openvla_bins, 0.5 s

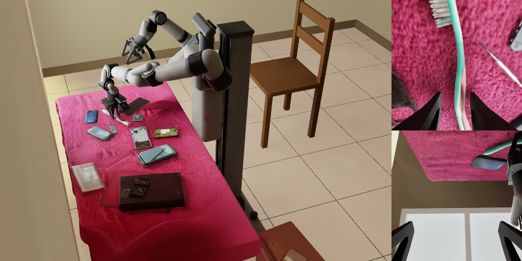R -335 -348 2359, -67 71 22, 33 55 -77, 89. L -384 -73 2337, -1 81 58, -77 37 -53, 30. Base. Camera 1330, 0 -81 -59

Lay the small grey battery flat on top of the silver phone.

128 128 128 128 128 128 252 129 126 130 129 129 128 88 128 128 128
